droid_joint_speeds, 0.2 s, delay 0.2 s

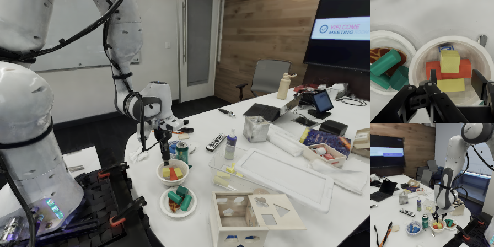R joints 28 29 -10 -149 7 175 29, 390 98 123, -3 -7 -100, 30 95 -8, 50. Camera 133 -493 636, 46 76 -46, 85 -52 0

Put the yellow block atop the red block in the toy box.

[-0.01, 0.02, 0.01, 0.00, 0.00, 0.02, 0.00, 0.44]
